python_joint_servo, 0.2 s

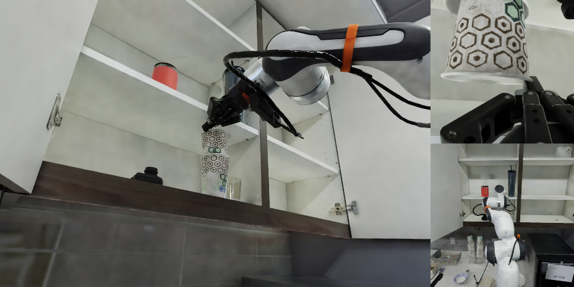R joints 6 3 6 -68 -1 136 -4, 701 145 856, 88 18 -44, -23 97 -6, 2. Camera 207 505 542, 72 -57 40, -63 -77 4
arm.servo_j([0.110, 0.046, 0.103, -1.195, -0.010, 2.376, -0.074])
arm.gripper.move(0.002)

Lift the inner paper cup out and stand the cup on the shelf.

arm.servo_j([0.104, -0.073, 0.097, -1.413, 0.015, 2.614, -0.116])
arm.gripper.move(0.000)
